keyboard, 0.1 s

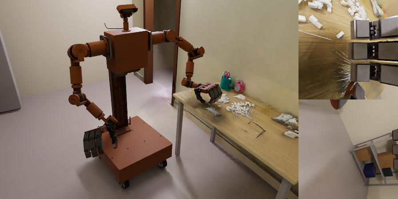R -257 970 1148, 46 80 -39, 70 -6 71, 114, tips -129 -30 147, -226 -162 111, -205 -196 107, -176 -221 95. L 499 942 1671, 19 98 -11, 93 -21 -29, 5, tips -136 70 117, -104 76 108, -79 99 109, -57 124 98. Base. Camera 987, 0 47 88, 100 0 0

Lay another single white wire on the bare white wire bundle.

L> f2 x1
